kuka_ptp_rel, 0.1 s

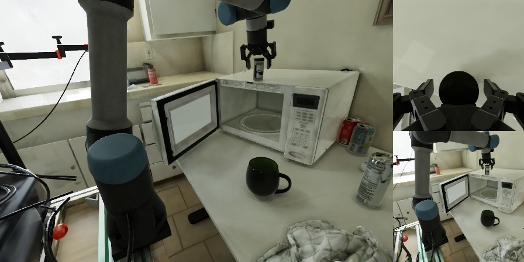R joints -171 -76 86 -117 -84 -20, 621 263 366, 27 15 -95, 50 -87 0, 76. Camera 28 -392 469, 35 84 -42, 90 -42 -9

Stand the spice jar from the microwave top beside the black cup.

PTP_REL {A1 -0.01, A2 -0.05, A3 0.10, A4 -0.14, A5 0.00, A6 -0.01}
GRIP(36.0)
